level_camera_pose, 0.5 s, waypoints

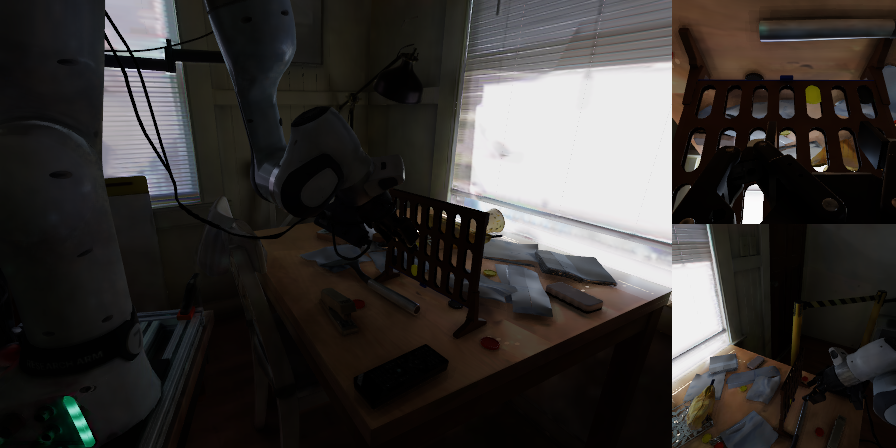R 139 271 690, 52 78 35, -55 -1 84, 72. Camera 422, 0 31 95, 100 0 0
R535568422552578535445499584072

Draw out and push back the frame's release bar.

R541587421546584530445500584043
